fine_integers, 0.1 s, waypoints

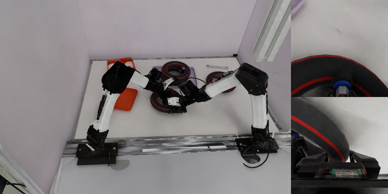R 241 12 32, 21 65 -73, -92 -11 -37, 43. L 321 -15 47, 4 -79 -61, -94 -24 26, 13. Camera -560 187 939, 71 -3 -71, -4 -100 0
24123,1243,3175,-19057,14819,3232,4339,32095,-1536,4702,19174,-13001,6868,1274

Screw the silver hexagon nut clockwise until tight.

24019,767,2671,-19284,15073,3085,3240,32188,-2071,4821,16628,-17084,8966,0
